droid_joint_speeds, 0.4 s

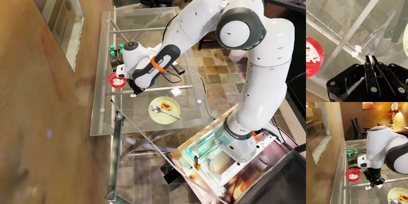R joints 12 23 17 -125 -11 147 -63, 487 283 69, 0 2 -100, -98 -19 0, 9. Camera -49 527 898, 44 -29 -85, -56 -83 0

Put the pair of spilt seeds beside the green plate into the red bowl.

[0.07, 0.22, -0.09, 0.45, 0.03, -0.23, 0.29, 0.91]
